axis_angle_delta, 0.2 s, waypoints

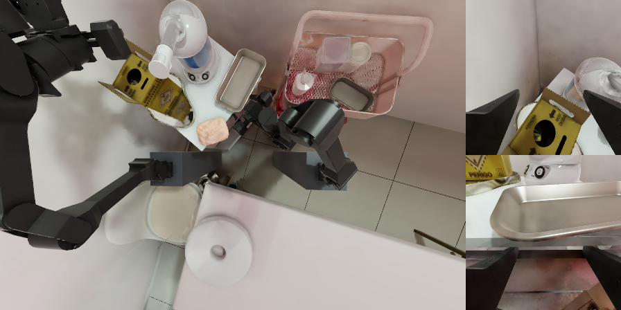R 261 6 -33, 62 70 -37, 75 -66 0, 86. L 347 308 274, 75 -1 -67, -2 -100 0, 85. Camera 75 -37 615, -3 11 -99, 0 -99 -11

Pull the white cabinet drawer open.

right position: -0.4 -0.6 -0.9; rotation: -0.72 0.57 0.40 1.0
left rotation: 0.03 -0.82 0.57 0.1
